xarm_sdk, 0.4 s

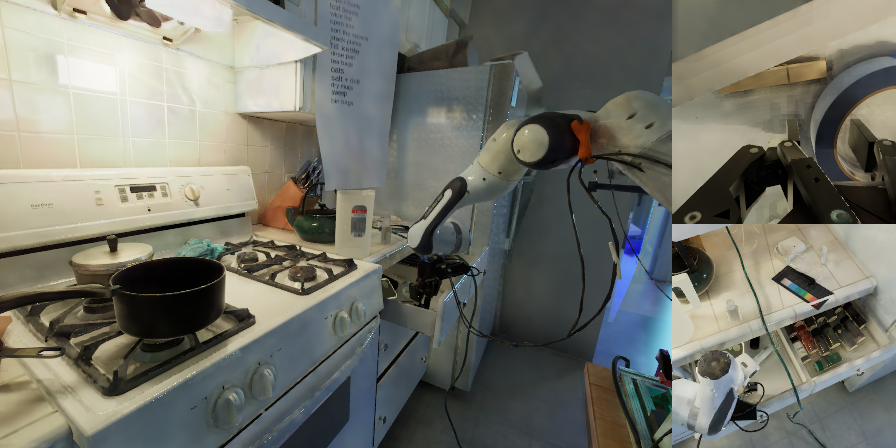R 571 -361 -159, 5 -2 -100, 36 93 0, 42. Camera 262 658 328, 54 -81 -21, -83 -56 5
arm.set_servo_cartesian([571.0, -360.6, -159.5, 179.8, 3.0, 158.7])
arm.set_gripper_position(409)

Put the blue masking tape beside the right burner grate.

arm.set_servo_cartesian([571.1, -360.6, -159.4, 179.8, 3.0, 158.7])
arm.set_gripper_position(0)
